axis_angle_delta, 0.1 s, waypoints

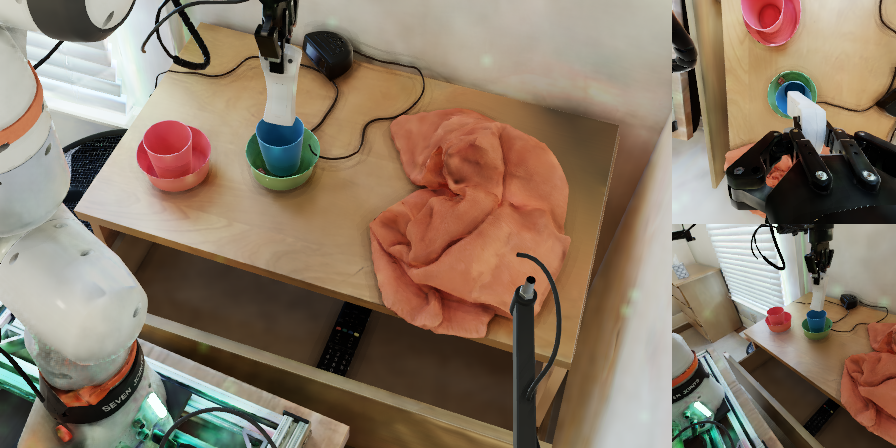R 501 -2 213, -12 -4 -99, 97 19 -13, 29. Camera -303 -469 1059, 54 25 -80, 42 -91 0

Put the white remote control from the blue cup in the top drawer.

position: -0.4 0.3 0.9; rotation: 0.95 -0.01 0.31 1.1; gripper: 0.0
